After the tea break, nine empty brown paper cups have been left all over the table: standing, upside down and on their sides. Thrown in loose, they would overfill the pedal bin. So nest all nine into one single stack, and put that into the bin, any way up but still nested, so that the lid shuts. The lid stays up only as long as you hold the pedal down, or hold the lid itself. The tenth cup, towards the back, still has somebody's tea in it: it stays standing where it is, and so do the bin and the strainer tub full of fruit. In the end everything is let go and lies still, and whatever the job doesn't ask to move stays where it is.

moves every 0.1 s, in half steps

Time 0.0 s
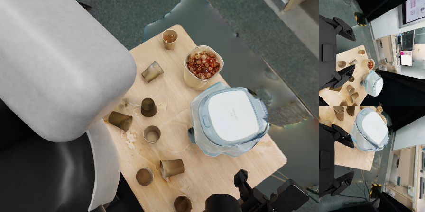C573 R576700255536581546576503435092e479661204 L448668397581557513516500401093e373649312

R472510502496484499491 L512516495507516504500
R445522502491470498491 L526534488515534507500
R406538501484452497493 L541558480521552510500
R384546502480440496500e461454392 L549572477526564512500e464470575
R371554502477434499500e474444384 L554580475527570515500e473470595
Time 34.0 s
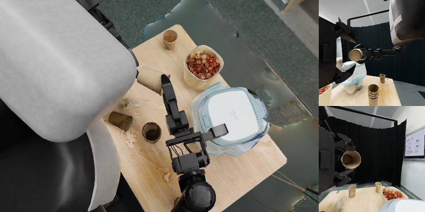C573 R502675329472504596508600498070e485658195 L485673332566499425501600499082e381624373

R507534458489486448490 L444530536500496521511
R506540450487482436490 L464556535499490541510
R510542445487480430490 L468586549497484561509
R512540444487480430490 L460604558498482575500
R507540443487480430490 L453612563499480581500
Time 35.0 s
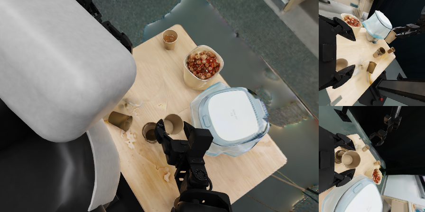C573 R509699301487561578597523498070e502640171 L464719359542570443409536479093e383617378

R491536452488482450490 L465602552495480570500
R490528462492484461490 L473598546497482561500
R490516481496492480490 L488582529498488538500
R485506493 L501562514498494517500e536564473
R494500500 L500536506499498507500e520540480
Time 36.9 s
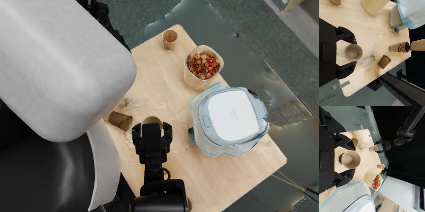C573 R492708303496567575600500506070e497644173 L458746368519581444405500469070e396637371

R489538506 L498502499500498500490
R497556500 L501474496500500500490
R498566499 L501446493500500500490
R500572497e478514513 L515420471500500500490
R500568497e477516514 L522414445
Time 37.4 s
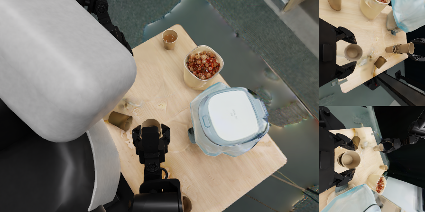C573 R492721304496566575600500506070e494646176 L461735365519581445406500467070e389630373

R500552497 L538418411498500499490
R501536496 L544430398500498500490e466466502
R499516502498500499518 L547432388e476484495
R500506500498500499518 L550430387498498499490
R501476490500500500515 L550430390500496497490
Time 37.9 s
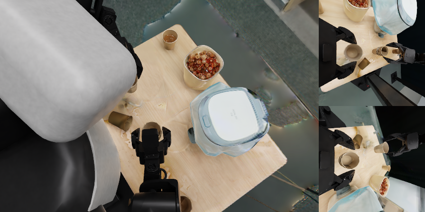C573 R491727303496567574600500506083e493647176 L472719341521582446407499463070e383624374

R503450479500498500507 L549430389
R516448451501496498506 L550430387497498497490
R525458429501494498505 L554430386
R538496401500490500500 L546440405497498497490e529564467
R546518392500488500500 L538448419e530558468
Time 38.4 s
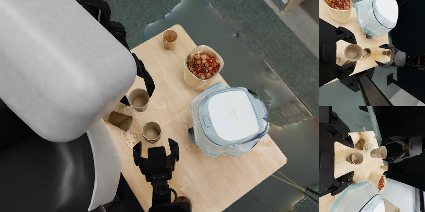C573 R496718288491565576599500512091e500633165 L483704318523582447408499460070e387634370

R555542376496488499500e530424457 L521472455
R553540379498488499500e522436469 L508488478
R554544377498488499500
R554544374496488499500
R554542377496488499500
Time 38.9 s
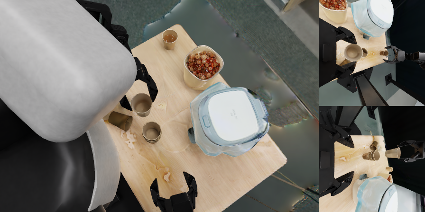C573 R509726260482564575597500524091e507619158 L485701314523581446408500460070e389637368

R553540379497486500500
R549548392498488499500
R549552407498492499500
R530552444
R519550472e472552520
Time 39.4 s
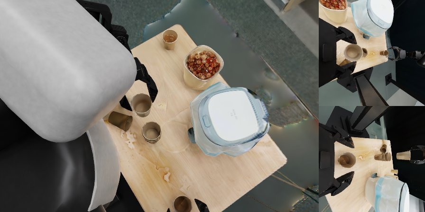C573 R517737239475564573595500532091e505623160 L485702313523581446408500460070e389637368

R505528494
R508510499
R507500501
hold
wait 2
R502516501 L511500475
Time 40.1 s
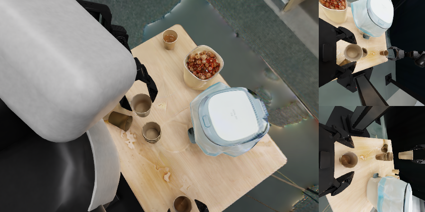C573 R518740238476564573595500531091e503628162 L486702313523581446408500460070e390638367

R500530503 L524502452
R500532503500500500492 L530502428
R500528500500498500492 L532506427
R501516498498500499467 L524514442
R500506500498500499471 L517522459
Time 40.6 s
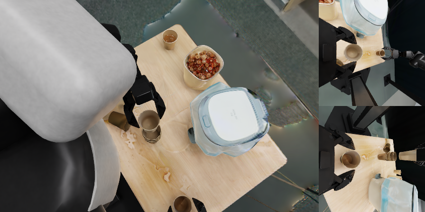C573 R519745239476564573595499532075e501633165 L492704299523581446408500460070e399647361

R497500500500500500478 L509534481
R498500499500500500488 L504540490
R497474500500500500488 L500556500
R497448503500500500488 L499568502
R487424524 L496572502
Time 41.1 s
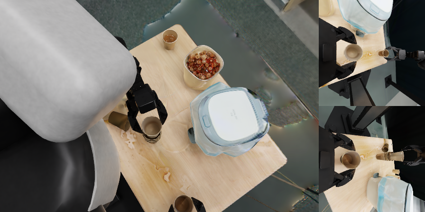C573 R519739239477565573595499531070e504627161 L494716297524581446408501460070e400650358

R475414544500496503490 L494568500
R458412572502494501490 L494552500
R456420587502494501490 L494536500e496508483
R449422596503492503490e518468494 L500516500500500500520e498506487
R454424595502494501490e511482499 L500506500500500500520
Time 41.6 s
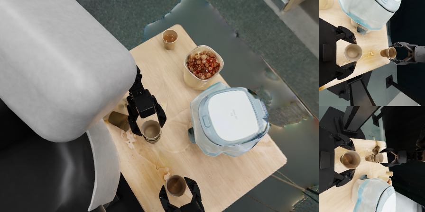C573 R510720258473565571594500535070e511614157 L493725297523581446408500461077e399651356

R456422597503494500490 L498474511500500500516
R457420598503494500490 L494446519500500500507
R459420599503494500490 L489430525501516493500
R457418601506494500490 L481428525503532487500
R465430583506496500490 L478444528506552478500
